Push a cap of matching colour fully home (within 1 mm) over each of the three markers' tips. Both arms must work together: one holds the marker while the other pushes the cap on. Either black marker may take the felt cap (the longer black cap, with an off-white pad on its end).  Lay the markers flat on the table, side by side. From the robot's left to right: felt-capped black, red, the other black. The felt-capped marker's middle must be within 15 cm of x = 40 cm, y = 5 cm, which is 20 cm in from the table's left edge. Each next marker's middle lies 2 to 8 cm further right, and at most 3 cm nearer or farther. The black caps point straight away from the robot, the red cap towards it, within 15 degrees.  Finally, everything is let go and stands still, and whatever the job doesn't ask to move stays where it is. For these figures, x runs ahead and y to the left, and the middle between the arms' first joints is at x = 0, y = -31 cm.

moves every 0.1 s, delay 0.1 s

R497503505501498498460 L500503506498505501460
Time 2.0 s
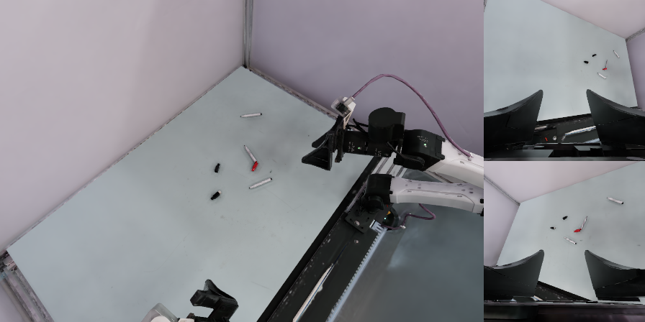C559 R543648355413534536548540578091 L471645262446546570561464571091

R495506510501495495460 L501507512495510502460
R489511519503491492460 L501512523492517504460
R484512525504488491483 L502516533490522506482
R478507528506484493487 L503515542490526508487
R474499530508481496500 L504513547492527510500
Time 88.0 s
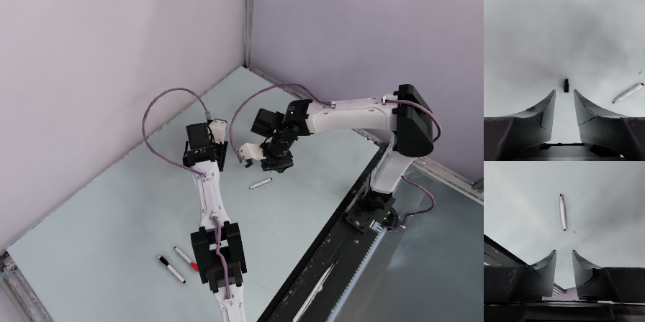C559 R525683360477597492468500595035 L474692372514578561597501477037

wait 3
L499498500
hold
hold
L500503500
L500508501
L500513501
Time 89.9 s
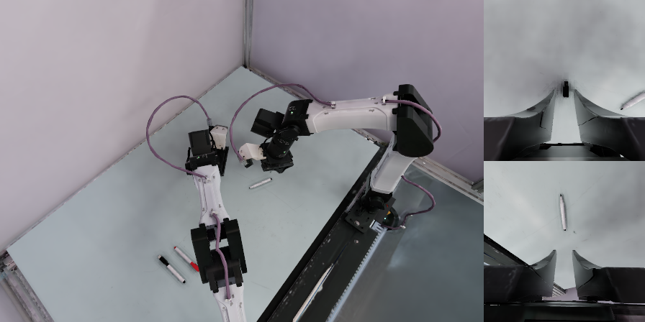C559 R525683360477597492468501595035 L474699371514578561597501477037

L500504500
L500504500
L500504500
L500504500
L500504500
L500503500499499500463
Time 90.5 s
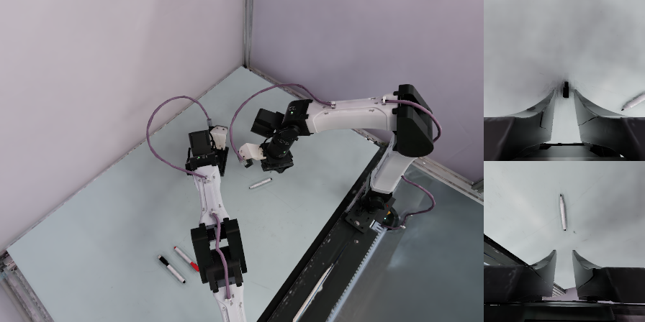C559 R525683360477597492468501595035 L474700371514578561597501477037

L500500500499499500463
L500498500500499500475
L499498500500499500489
L499498500500499500489
L499498500500499500489
L499497500
L499496500
L499493500
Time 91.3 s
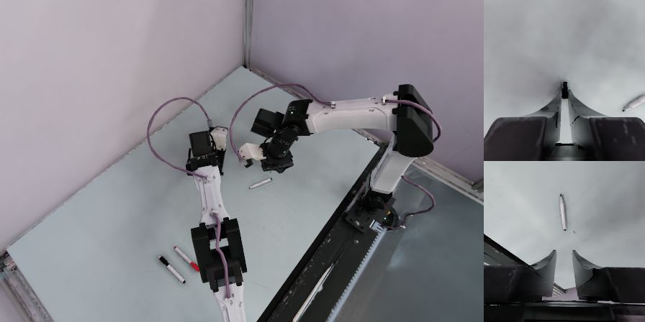C559 R525683360477597492468501595035 L474701371514578561597500477011

L499489500
L499483500
L499476501
L499469499500505500490
L499465497499509500490
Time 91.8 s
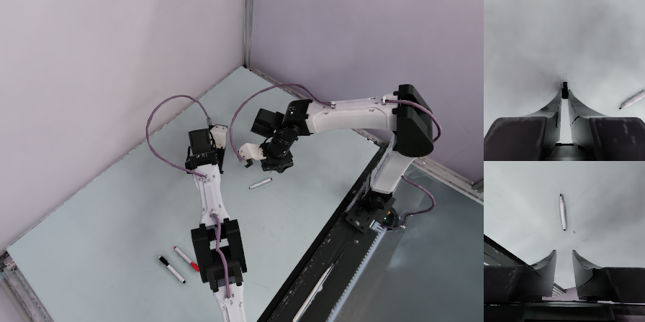C559 R525683360477597492468500595035 L474697372514578561597500477011

L496463486497514499490
L495466474495518498490
L494475465493518497490
L487481456493518497490
L483486451493517497490
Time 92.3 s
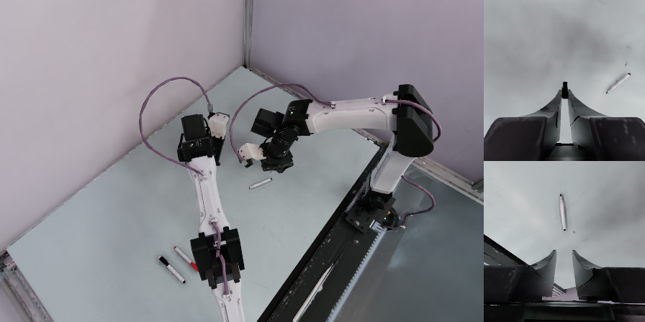C559 R525683360477597492468500595035 L474682370522578559593501464011

L483484447494518497490
L488471459499515498490
L488459463504516498490
L489458461505517498490
L488466453503518497490
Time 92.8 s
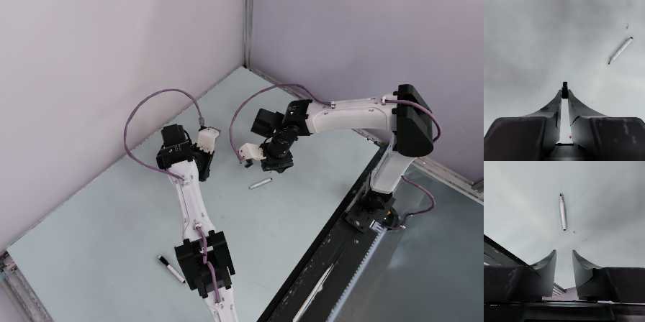C559 R525683360477597492468500595035 L468683356532582547587494451011

L489473459502515497490
L488476457502515497490
L489478456502516497490
L491478449502518496490
L493477458503515497490
